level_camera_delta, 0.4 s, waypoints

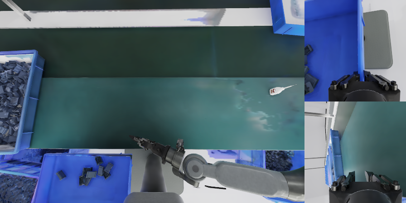R -103 616 -37, -87 35 35, 32 94 -14, 28. L -329 681 -432, 34 92 19, -1 21 -98, 11. Camera 710, -1 97 22, 100 1 0

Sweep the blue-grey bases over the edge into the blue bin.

R610491513498517495499 L495462574500500500489
